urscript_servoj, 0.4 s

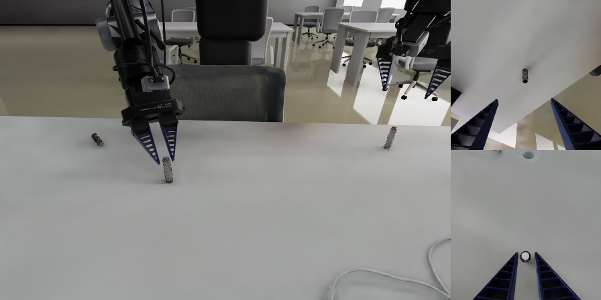R joints -18 -20 15 -95 -28 55 -100, 475 -133 58, 62 35 -71, 49 -87 0, 27. L joints -54 78 -54 -95 82 83 106, 349 379 159, -6 6 -100, -74 -67 0, 80. Camera 902 -6 330, -86 -1 -51, -2 100 0
servoj([-0.3221, -0.3500, 0.2592, -1.6562, -0.4890, 0.9568, -1.7512]) # right
rq_move(188) # right
servoj([-0.9350, 1.3602, -0.9438, -1.6539, 1.4226, 1.4546, 1.8455]) # left
rq_move(59) # left

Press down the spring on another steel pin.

servoj([-0.3225, -0.3468, 0.2597, -1.6563, -0.4866, 0.9575, -1.7519]) # right
rq_move(255) # right
rq_move(57) # left
